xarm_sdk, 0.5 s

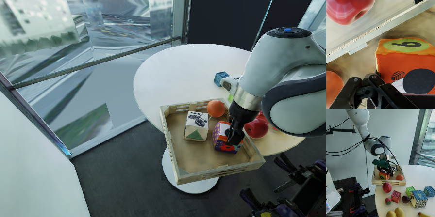R 447 81 61, 1 0 -100, -61 79 -1, 68. Camera 323 445 518, 57 -39 -72, -56 -83 0
arm.set_servo_cartesian([447.3, 80.9, 61.3, -179.7, 0.1, -142.3])
arm.set_gripper_position(664)

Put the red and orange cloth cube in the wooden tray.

arm.set_servo_cartesian([439.2, 92.7, 105.8, -180.0, -0.2, -130.6])
arm.set_gripper_position(278)
